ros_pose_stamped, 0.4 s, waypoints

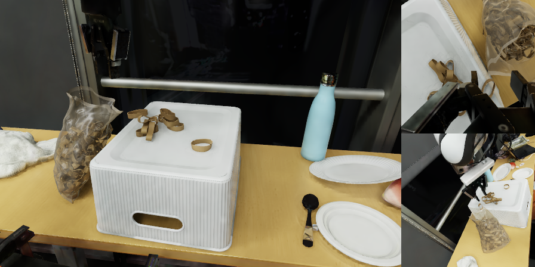R 601 96 295, -4 4 -100, 40 92 2, 45. Camera 88 -268 443, 86 25 -45, 29 -96 1
pose: {position: {x: 0.6010, y: 0.0960, z: 0.2948}, orientation: {x: -0.204, y: -0.979, z: -0.014, w: 0.022}}
gripper: {position: 0.0452}

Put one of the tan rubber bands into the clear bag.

pose: {position: {x: 0.6760, y: 0.0770, z: 0.2174}, orientation: {x: -0.304, y: -0.953, z: -0.003, w: 0.003}}
gripper: {position: 0.0448}
